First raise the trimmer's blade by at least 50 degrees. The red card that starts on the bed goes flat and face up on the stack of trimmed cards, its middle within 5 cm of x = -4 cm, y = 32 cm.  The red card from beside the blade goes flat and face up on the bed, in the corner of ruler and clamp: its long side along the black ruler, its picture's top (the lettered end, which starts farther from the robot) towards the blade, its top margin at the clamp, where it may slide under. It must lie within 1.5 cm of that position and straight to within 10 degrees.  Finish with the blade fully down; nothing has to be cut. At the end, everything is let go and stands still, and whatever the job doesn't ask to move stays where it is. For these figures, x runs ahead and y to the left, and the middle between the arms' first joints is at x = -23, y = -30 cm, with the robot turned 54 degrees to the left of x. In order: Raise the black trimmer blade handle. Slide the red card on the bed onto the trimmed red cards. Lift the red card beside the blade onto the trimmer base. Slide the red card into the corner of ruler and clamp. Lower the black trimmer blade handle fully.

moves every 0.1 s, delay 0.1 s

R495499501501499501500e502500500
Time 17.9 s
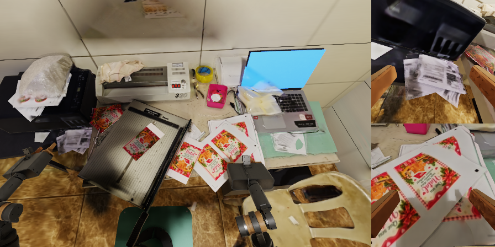C561 R560677307501560580600497500072e575699209 L347682322502539592594468512072e354702196

R480497505502494504500e505498501 L498502499
R460496507503489507500e511497503 L498502499
R443496505503485510500e517495503
R428497499501480513500e521492505
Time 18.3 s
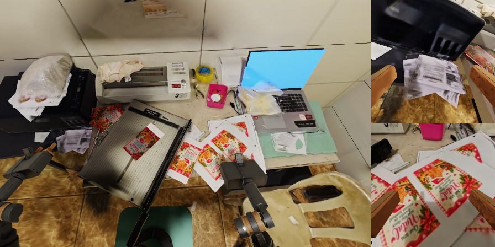C561 R543675309482555581598508516072e580697209 L347682322502539592594468512072e354702196

R418499488499477517500e525490505
R412502474495476521500e527488502
R413507458489476523500e528486504
R419509444483477523500e529485505
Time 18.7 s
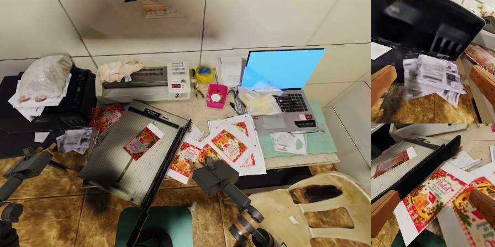C561 R505675298438547562578540548072e591692211 L347682322502539592594468512072e354702196

R429509433477480523500e528484505
R442506429473483523500e528482503
R456505430470486521500e527481502
R469503436468489518500e524482501
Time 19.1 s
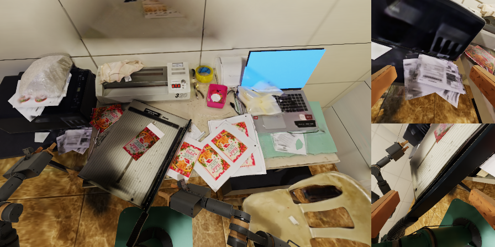C561 R478678267410536523543582539072e603685213 L347682322502539592594468512072e354702196

R480501445469492515500e520483501
R488500456471496512500e518485500
R493500466475498509500e514487500
R496501477482498506500e510491501
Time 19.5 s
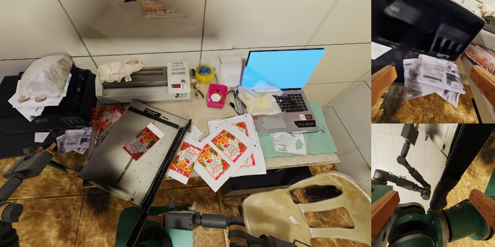C561 R472677248403523503523597501072e610678213 L347682322502539592594468512072e354702196

R498501488490499503500e505496501
R499500495496500500500e501499500
R499500498
hold
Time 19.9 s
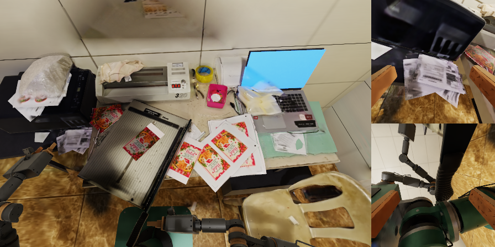C561 R472678245402521500521597491072e612676213 L347682322502539592594468512072e354702196

hold
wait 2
R495503499
R491508500
R490509500
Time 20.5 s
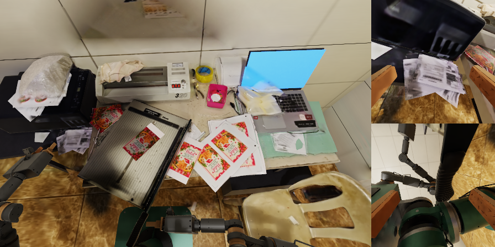C561 R470679245402521500521597491072e611678213 L347682322502539592594468512072e354702196

R490509499
R492507499
R491505500
R488504500
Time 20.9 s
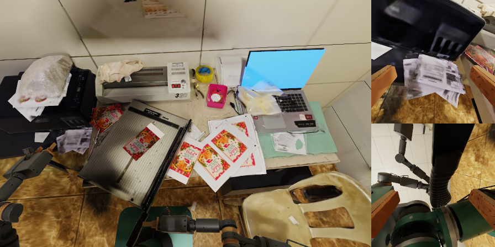C561 R466683245402521500521597491072e606682213 L347682322502539592594468512072e354702196

R487504499
R487504499
R487504500
R487503500
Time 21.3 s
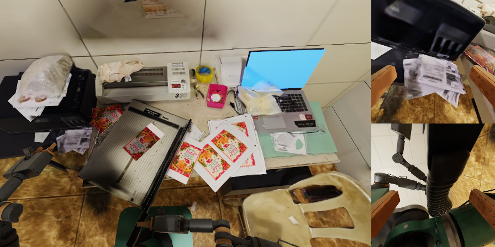C561 R461685245402521500521597491072e600686213 L347682322502539592594468512072e354702196

R487502500
R490501500
R496500500500500501472
R499500500500500501472
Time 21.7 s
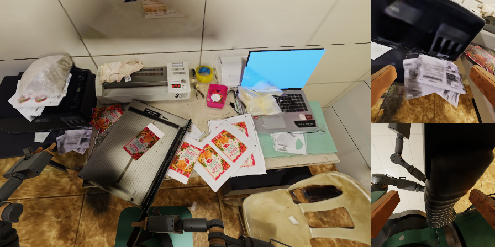C561 R457685245402520500520597491063e596689212 L347682322502539592594468512072e354702196

R499500499500500500482
R500500499500500500493
hold
hold
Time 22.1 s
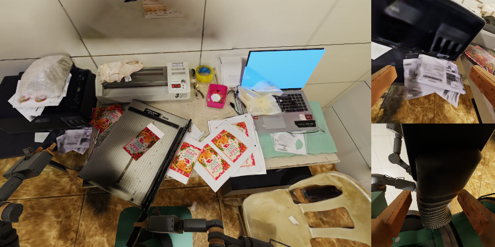C561 R457687245402522500522597491046e596689212 L347682322502539592594468512072e354702196

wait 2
R500491501499500501500
R500484501497500501500
R501473502494500503500
R502463504492500504500
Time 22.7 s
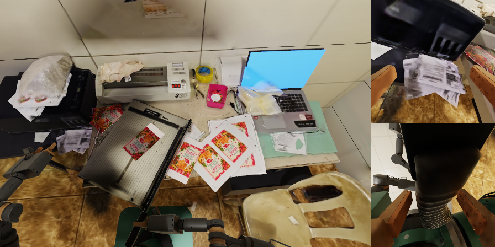C561 R458680245402520499520597485046e595690214 L347682322502539592594468512072e354702196

R504456507491500504500
R505450509490500505500
R506448512490500506500
R507447515490500506500
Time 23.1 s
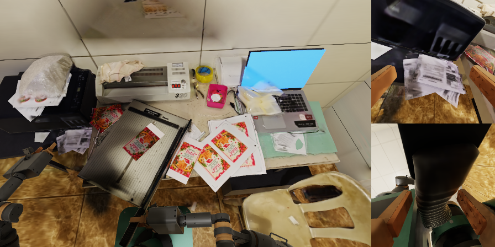C561 R459660248401512496513594469046e590691223 L347682322502539592594468512072e354702196

R508448518490500506500
R509448520490500506500
R510450522489501506500
R511451524490501506500
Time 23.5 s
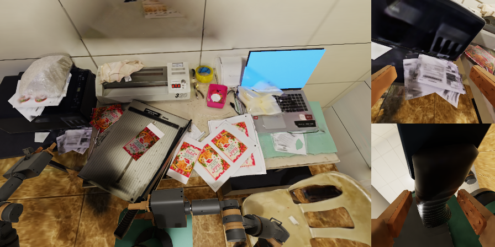C561 R463637256400503495505587451046e585690240 L347682322502539592594468512072e354702196

R513453527490500505500
R514454529490500505500
R515456531490501506500
R515458532489501506500
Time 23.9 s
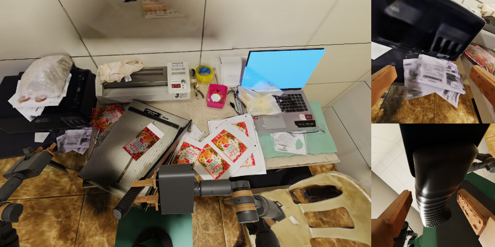C561 R469617268400493495498578437046e584684257 L347682322502539592594468512072e354702196

R516461535489501505500
R517462536489501505500
R516467533490500505500
R514472530492500504500
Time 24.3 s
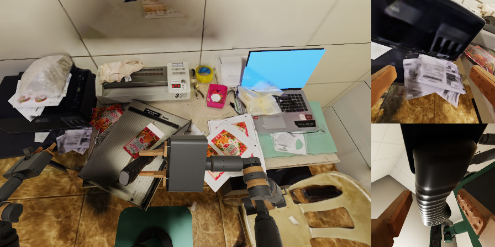C561 R475601282401485496493565425046e584677267 L347682322502539592594468512072e354702196

R512479525493501503500
R510484521495501503500
R507489515496500502500e494499505
R504493510e494500504
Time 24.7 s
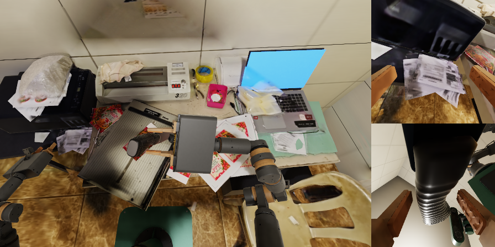C561 R480593291402481498490558419046e584674271 L347682322502539592594468512072e354702196

R503496505499500501526
R502499502500501501526
R503498498500500500517
R506496495500500500506
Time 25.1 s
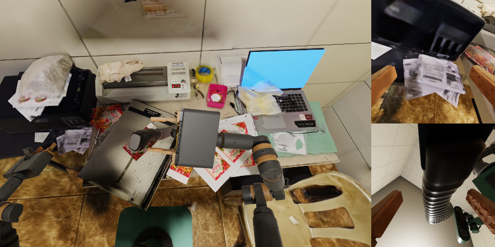C561 R481592293402479499489557418071e584672273 L347682322502539592594468512072e354702196

R514487489500502498500
R520478482499503497500
R523474479501503497500
R525474478501503496500
